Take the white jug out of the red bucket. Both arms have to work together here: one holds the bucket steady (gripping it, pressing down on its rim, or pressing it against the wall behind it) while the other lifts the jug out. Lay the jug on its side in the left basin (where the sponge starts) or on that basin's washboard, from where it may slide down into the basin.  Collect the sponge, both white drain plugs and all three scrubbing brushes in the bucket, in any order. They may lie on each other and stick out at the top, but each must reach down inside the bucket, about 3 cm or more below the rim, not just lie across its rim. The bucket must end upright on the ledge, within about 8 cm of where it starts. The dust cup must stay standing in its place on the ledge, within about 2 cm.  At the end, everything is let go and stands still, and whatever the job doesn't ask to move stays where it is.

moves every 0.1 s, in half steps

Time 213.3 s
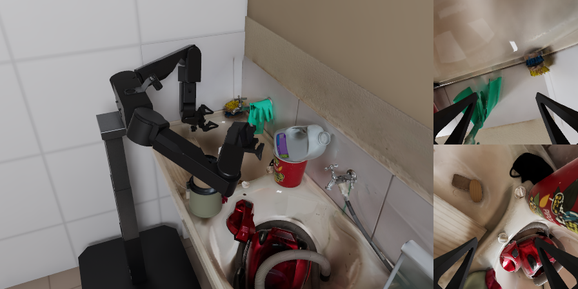C534 R537751598527595514587482455099e510702517 L498762702587534536474471592099e470671700

R486514550479488509500
R466526605458472518500 L494504498
R463528660458462518500e588414719 L494504498
R471522641454464513500e558390729 L496504498
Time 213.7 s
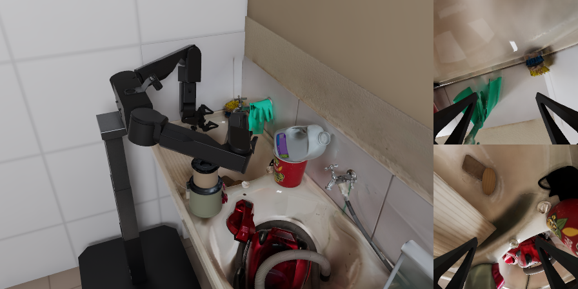C534 R530756614514599496595485473099e520696538 L498762702587534536474471592099e470671700

R486546602465468507500 L498504499
R488574588480470507500
R476606566497470512500e496530595
R468628558507468514500e492538579
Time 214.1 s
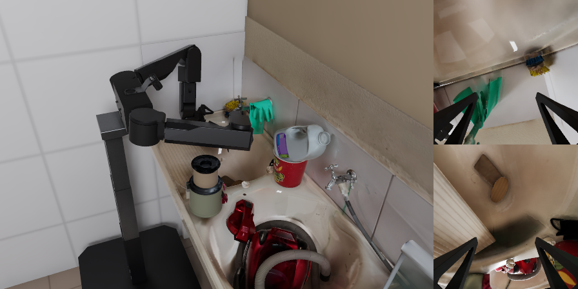C534 R526770636510599489599490504099e522693568 L498762702587534536474471592099e470671700

R464626550507466514500
R462628556509466515500
R465628555510468513500
R468626556511470509500
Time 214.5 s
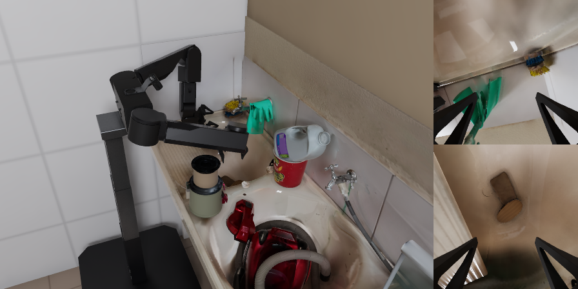C534 R519794648502600502595497531099e518705581 L498762702587534536474471592099e470671700

R474626559512476503500
R475628557512482498500
R473628556512484496495
R473628556511486494495
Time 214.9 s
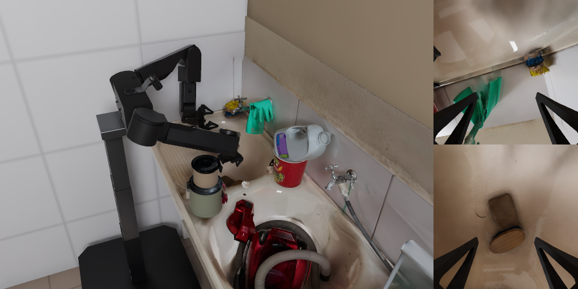C534 R515818660503599515589491545096e510718595 L498762702587534536474471592099e470671700

R485578531504494495500
R493530506
hold
R506500500
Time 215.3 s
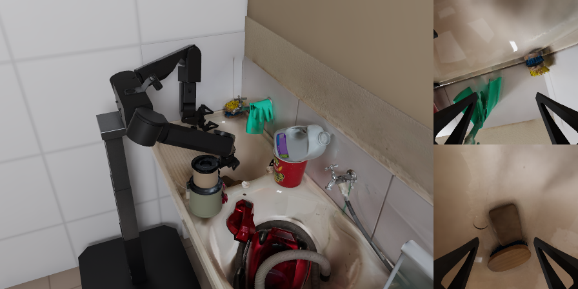C534 R512825663503599515588490547095e505724601 L498762702587534536474471592099e470671700

R504498502
hold
hold
hold
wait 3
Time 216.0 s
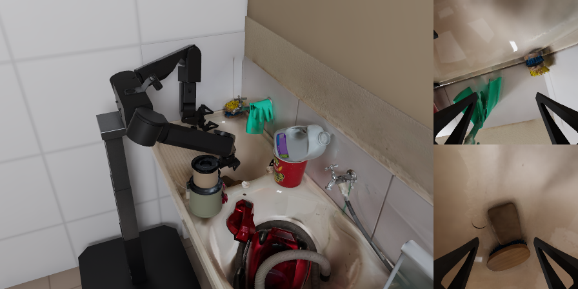C534 R512825663503599515588490547095e505724601 L498762702587534536474471592099e470671700

hold
hold
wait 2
R497534497510498496500
R495568496521494491500
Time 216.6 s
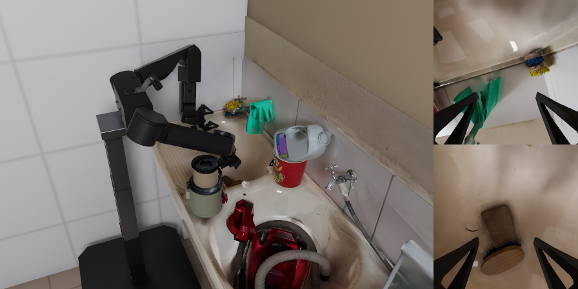C534 R515825665507598520587484547095e505724601 L498762702587534536474471592099e470671700

R481584484511496500500
R477588476500500504500e457566506
R498566495500502500500e450554521
R492552514504506506500
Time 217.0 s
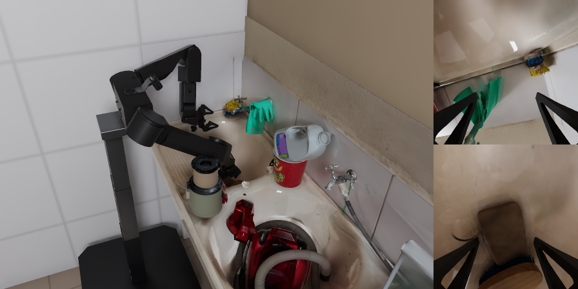C534 R514840663506596527585480549095e498734603 L498762702587534536474471592099e470671700

R492534510
R496520494
R494514489497502501460
R493514486498502504460
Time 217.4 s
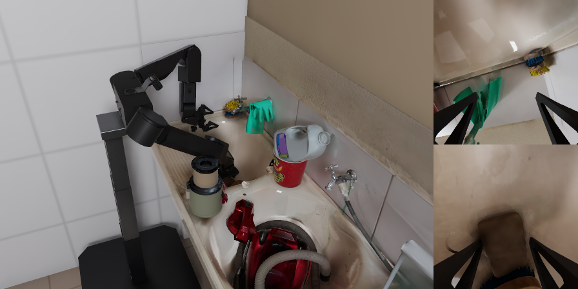C534 R514841666506596528585480548069e493735608 L498762702587534536474471592099e470671700

R493514486498502504460
R495514487497502501460
R494512489497502501460
R498512488497502501468
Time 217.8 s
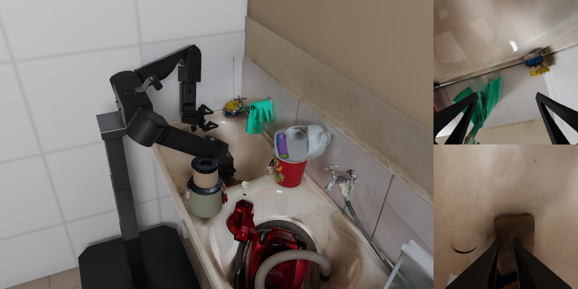C534 R512842666504596528585482549023e493736608 L498762702587534536474471592099e470671700

R503512488500504500477
R505512489499504497480
R505510489499504497480
R505510489500504500481
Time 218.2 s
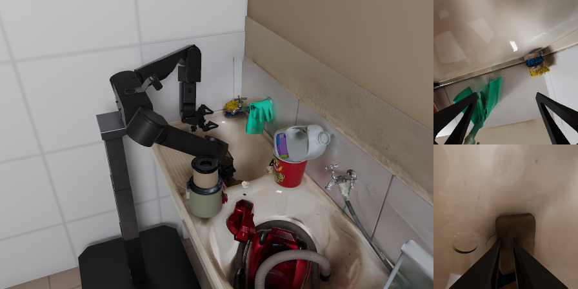C534 R512842666504596527585482549020e493736608 L498762702587534536474471592099e470671700

R499496491
R499480493
R501454492497498503484
R509432493494494504500
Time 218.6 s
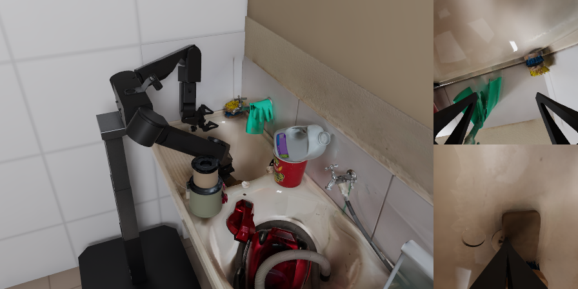C534 R511838662505597523585484549000e498733603 L498762702587534536474471592099e470671700

R517414500496490505500
R507408509499488508500
R493440517502490505500
R493472517504494502500
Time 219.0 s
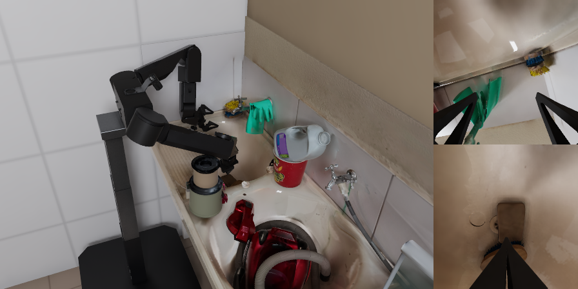C534 R513826662501598520583488554000e506725598 L498762702587534536474471592099e470671700

R491492507e500506494
R493494506e500506494
R491498507
R487504499
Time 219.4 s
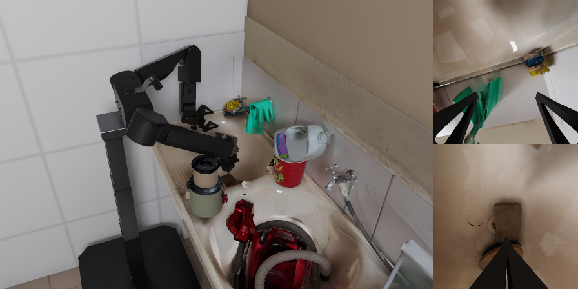C534 R514824663502598521583487554000e506725598 L498762702587534536474471592099e470671700

R489502500
R492502499
R496502498
hold
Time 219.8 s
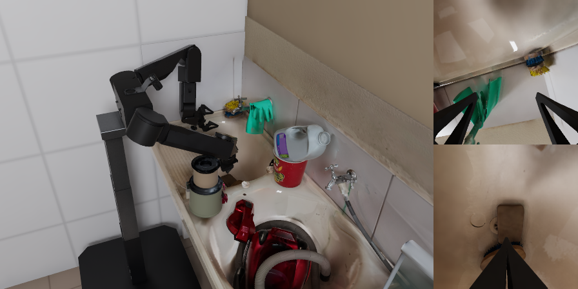C534 R513825663501598521583488555000e506725598 L498762702587534536474471592099e470671700

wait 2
R502506501501502498500
R504512502
R504514502501504498500
R507514503
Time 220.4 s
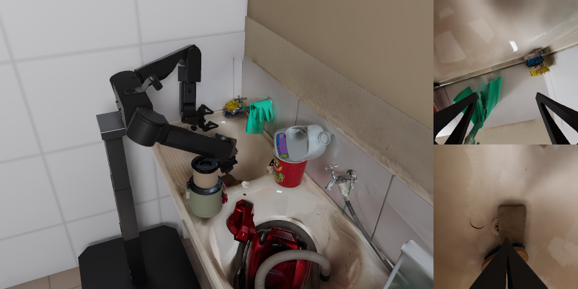C534 R513827662501598521584488553000e505727597 L498762702587534536474471592099e470671700

R509514504500504496500
R511514505500504494500
R503514510
R500512511502502496500
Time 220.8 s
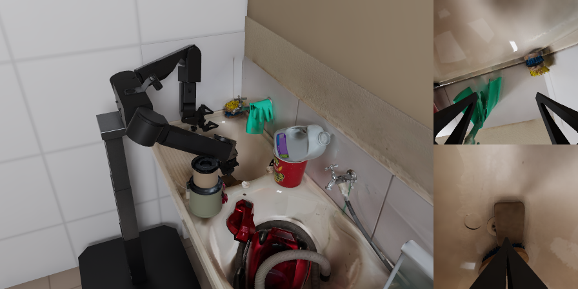C534 R515829662504597522585485550000e504728598 L498762702587534536474471592099e470671700

R503510508
R502512505
R506512507500502496500
R505514509500502494500
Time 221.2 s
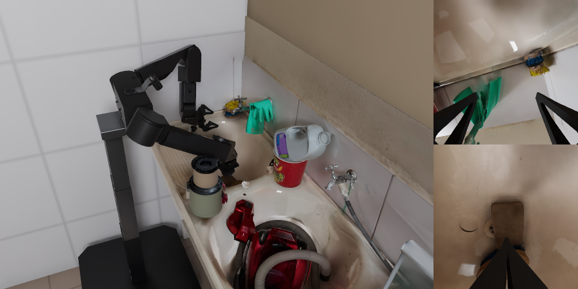C534 R516832663506597523586484549000e503730599 L498762702587534536474471592099e470671700

R501516507500502494500
R504516506
R501510507
R506508507
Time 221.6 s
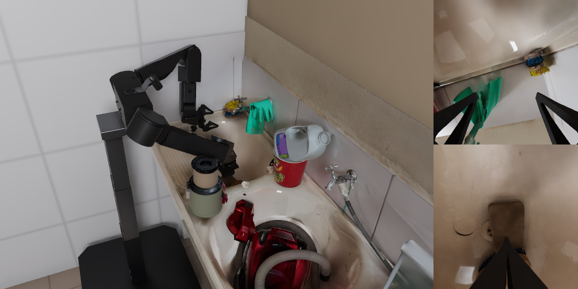C534 R516834663508597523586482547000e501732601 L498762702587534536474471592099e470671700

R503512508502500496500e488512508
R502516505e484516508
R495516507
R502510512501502498500
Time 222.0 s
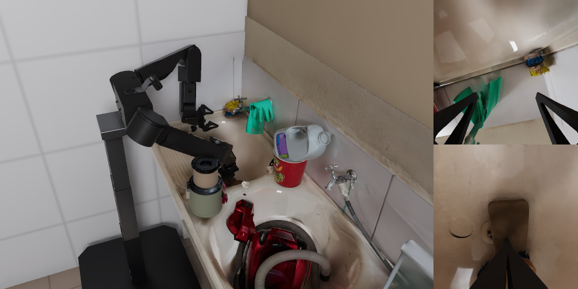C534 R517838662509597523586481547000e498734602 L498762702587534536474471592099e470671700

R505504513
R501508507
R500512504
R500514504
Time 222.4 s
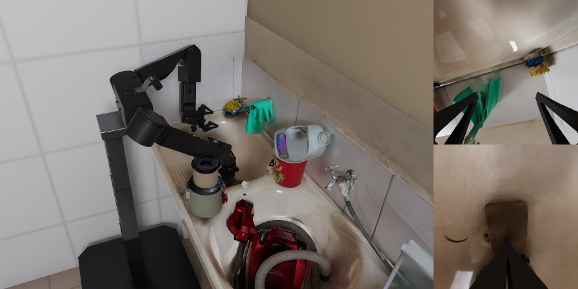C534 R517839663509597524587480546000e496735604 L498762702587534536474471592099e470671700

R500514506
R500516504
R500512504
R500500500500500500500
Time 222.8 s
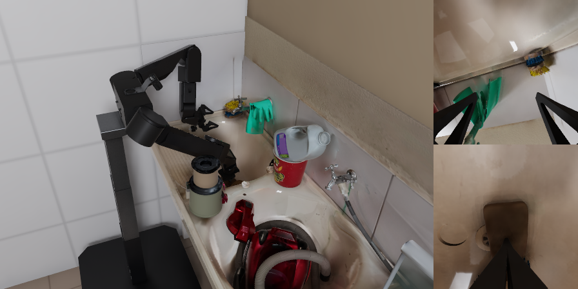C534 R517841664509597524586481547000e493736607 L498762702587534536474471592099e470671700

R500500500
R498496506
R500494504
R500492504
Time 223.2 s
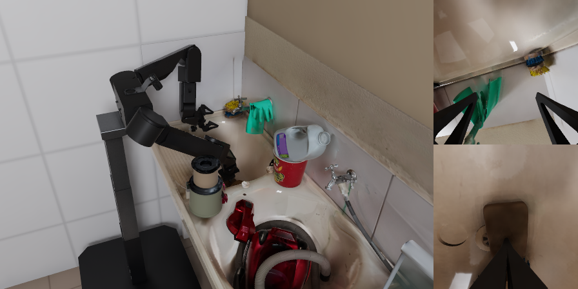C534 R517841664509597524586480547000e494736607 L498762702587534536474471592099e470671700

R500490504
R500490504
R503492503
R505492504
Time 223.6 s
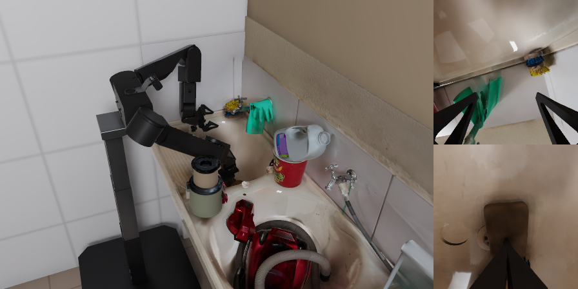C534 R517841663509597524586480547000e494735606 L498762702587534536474471592099e470671700

R505492504
R505492504
R503494503
R503496503
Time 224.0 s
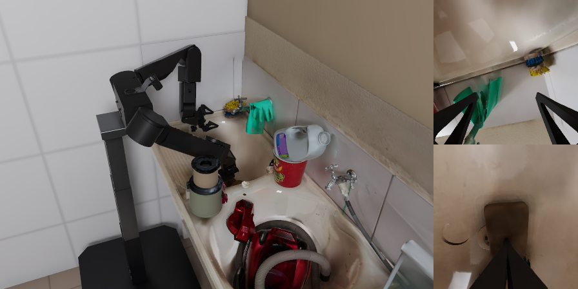C534 R517840663509597524586480547000e495735605 L498762702587534536474471592099e470671700

R503496503
R493498497497502501500
R484498491496502505500
R485500494
R486502492498500506500
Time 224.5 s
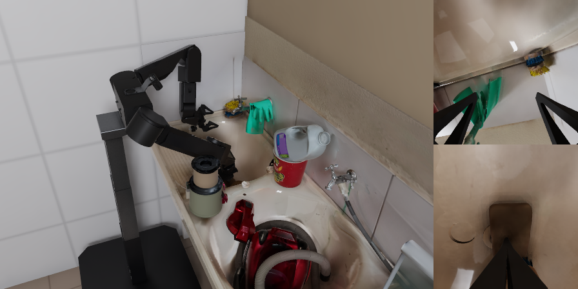C534 R514840662507597522587484547000e496735604 L498762702587534536474471592099e470671700

R484502491496502505500
R485504490498502506500
R490508494
R490508492497502501500
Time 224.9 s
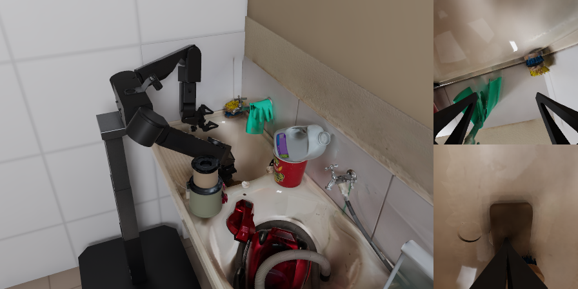C534 R513840661504598520588487546000e497735603 L498762702587534536474471592099e470671700

R489506491497502503500
R480508490498502506500
R483510489498502506500
R484510491
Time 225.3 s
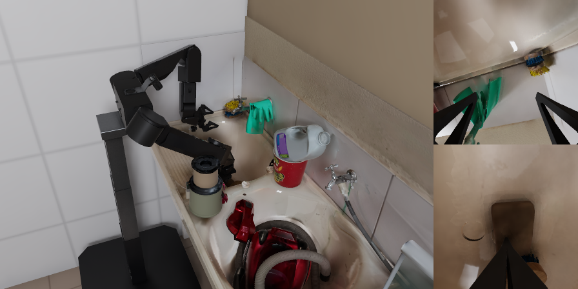C534 R511840661503598519588488546000e497736602 L498762702587534536474471592099e470671700

R488510493
R488512493
R490516494
R500500500500500500500
R500500500
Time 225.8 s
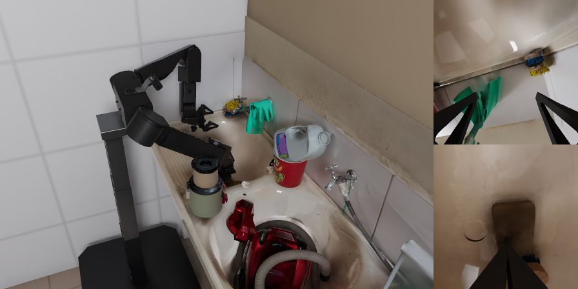C534 R511840660502598519588489546000e497736602 L498762702587534536474471592099e470671700

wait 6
R519492508499500487500
R535484514497500475500
R540488508499498476500
R553492502502498479500
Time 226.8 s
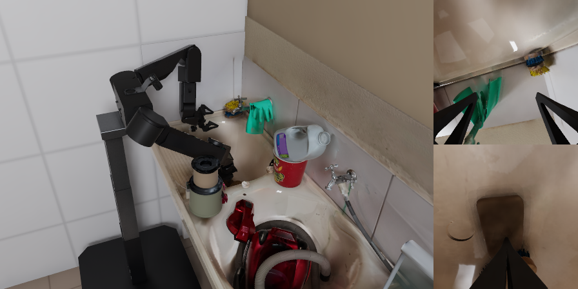C534 R516840661515597518587478545000e497736602 L498762702587534536474471592099e470671700

R548494487499498487500
R548494472497500492500
R543492468497500497500
R548494457495502496500
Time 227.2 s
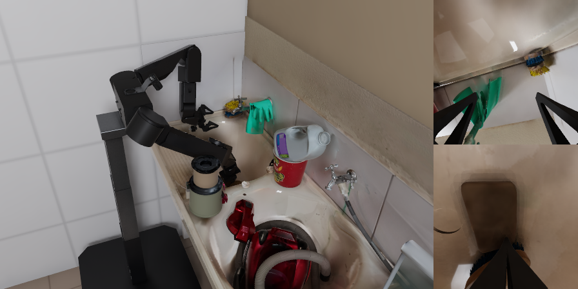C534 R522840657518597518586476545000e499735600 L498762702587534536474471592099e470671700

R545494458495502496500
R539494462
R529496509509500489500
R519498553520500482500
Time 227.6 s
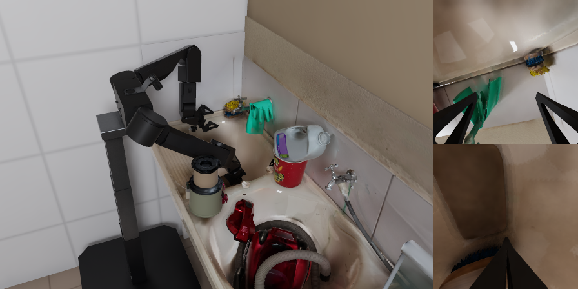C534 R530839654524595521585469542000e500735598 L498762702587534536474471592099e470671700

R499520545519500486500
R482540529513498490500
R465544495500502504500
R470526477491506511500
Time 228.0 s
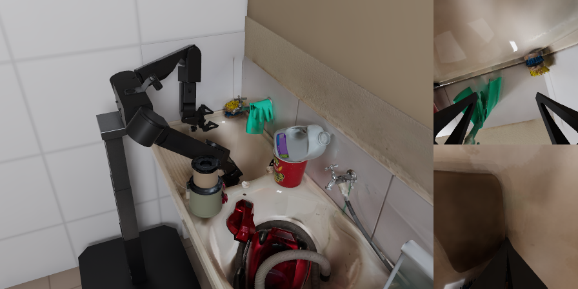C534 R526844660527592528584463540000e495739602 L498762702587534536474471592099e470671700

R471504486494506515500
R465502486492506519500
R458502485494506521500
R456504486494506521500
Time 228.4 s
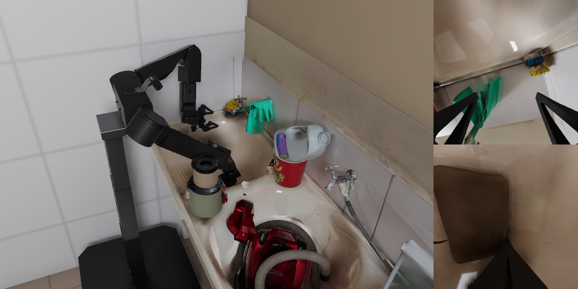C534 R521844657517596521590476537000e497738600 L498762702587534536474471592099e470671700

R471478492495506517500
R490452498497506512500
R494452509501504509523
R501458518502502505523
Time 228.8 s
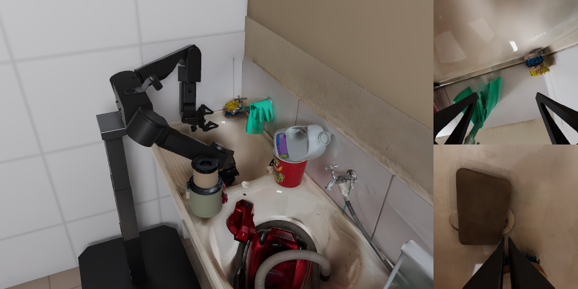C534 R517839655509598517593486533013e501737594 L498762702587534536474471592099e470671700

R485472520500500506540
R478474517500500506525e504500491
R484472517500502504535e505500489
R481476516501502507525
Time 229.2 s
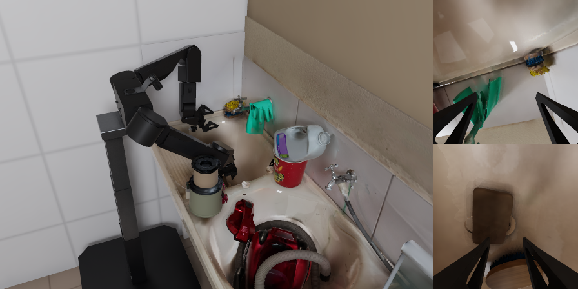C534 R513834658505599515594490532062e502736593 L498762702587534536474471592099e470671700

R484480507497502507536
R484480507497502507524
R494484509501502503512
R502490505
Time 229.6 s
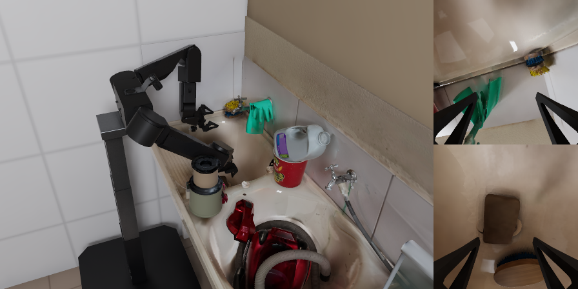C534 R509832659501599513595495531091e502736593 L498762702587534536474471592099e470671700

R506494500
R510494497
R509494499
R506494500
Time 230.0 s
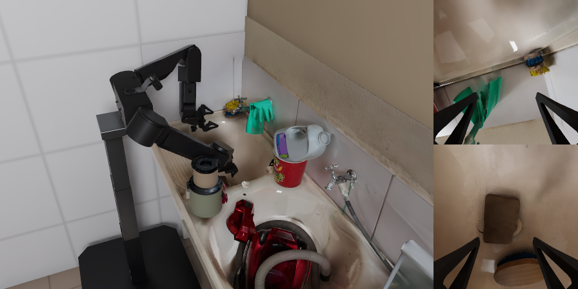C534 R509832659501599513595495531092e502736593 L498762702587534536474471592099e470671700

R506494500
R506496502
R504496502
hold
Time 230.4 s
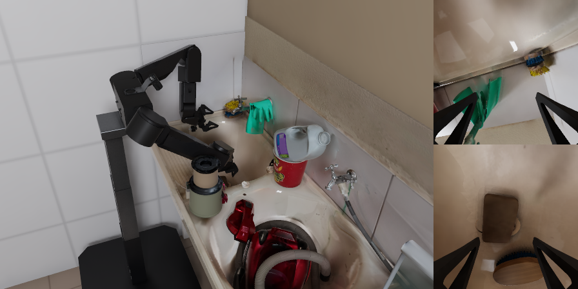C534 R510831659501599514595494531092e502736593 L498762702587534536474471592099e470671700

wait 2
R489520500499506508500
R477540499500512515500
R483556493498514510500
R469562496496510509500
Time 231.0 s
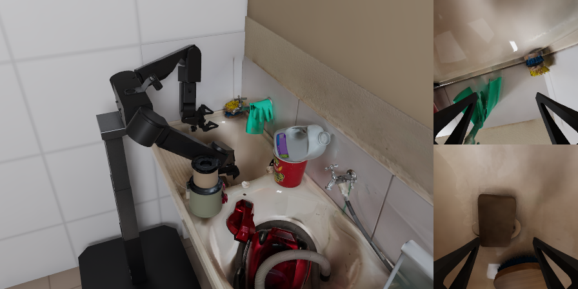C534 R510836659497599515597499524092e500737595 L498762702587534536474471592099e470671700

R468560498498504506500
R484554498497504501500
R490540487494502500500
R489528485494502500500
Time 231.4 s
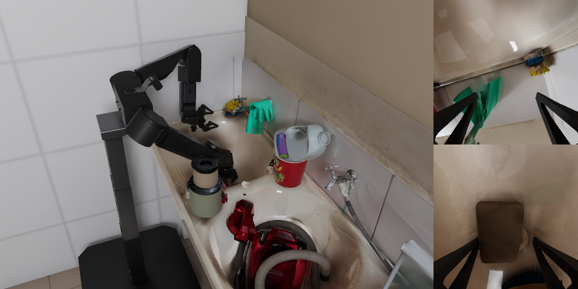C534 R509842661496599516598501521092e494739602 L498762702587534536474471592099e470671700

R485518490497500501460
R485516490497500503460
R482516491497498503460
R485516490497500501460
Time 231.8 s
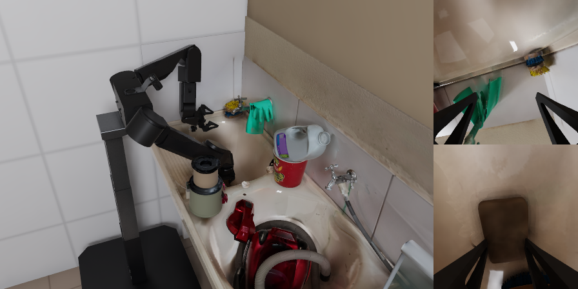C534 R509842660495599516598501521059e494739602 L498762702587534536474471592099e470671700

R483514493497500501460
R481512492497498503460
R500476496497486501490
R517442500497474497490
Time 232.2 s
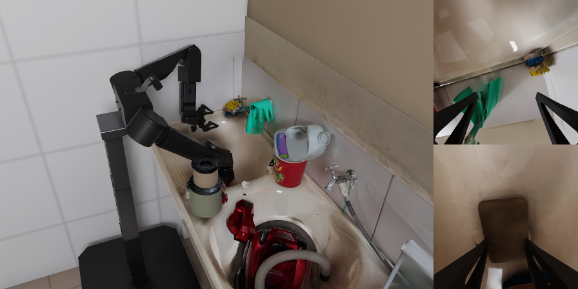C534 R506841660493599514596503526059e495738601 L498762702587534536474471592099e470671700

R530408510500466496490
R557384514500468494490
R546368510498462499490
R524366499493458506490
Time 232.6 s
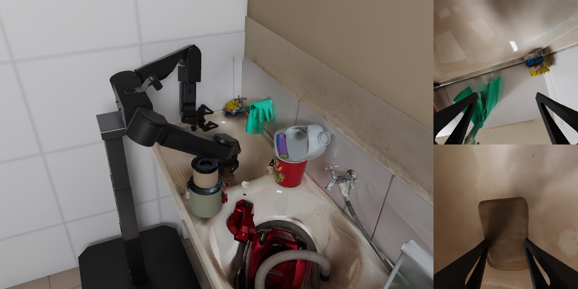C534 R512824659491599508588504547059e504729597 L498762702587534536474471592099e470671700

R515364491493454508490
R519362486493452506490
R515370474502446501490
R508378464510440497490
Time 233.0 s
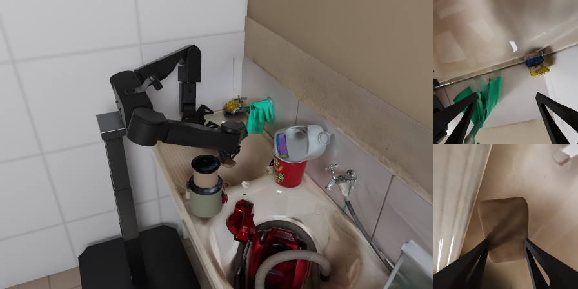C534 R512797653483599497562513578059e513712593 L498762702587534536474471592099e470671700

R497386449514436497490
R489388452521434496490
R455404467523438503490
R431420478520442508490
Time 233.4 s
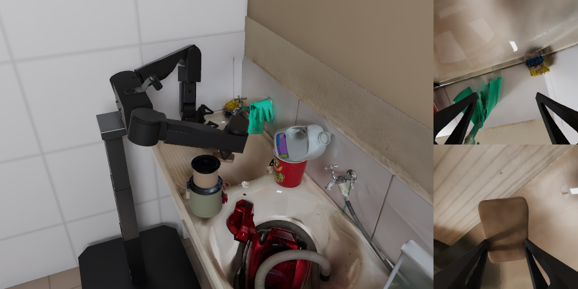C534 R509781641484599499523504597059e520703579 L498762702587534536474471592099e470671700

R399456489516444513490e507480483
R371480499513450520490e500484511
R370498486504446512490
R368494496507450516490
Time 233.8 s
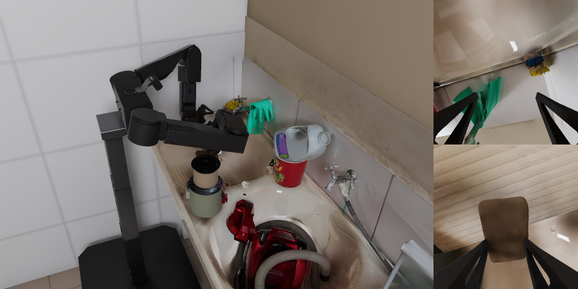C534 R487778640473596500490497599059e519703579 L498762702587534536474471592099e470671700

R356500498508448518490e487496553
R352506492506448522490e484488565
R393514482501454509490
R427516490501466503490
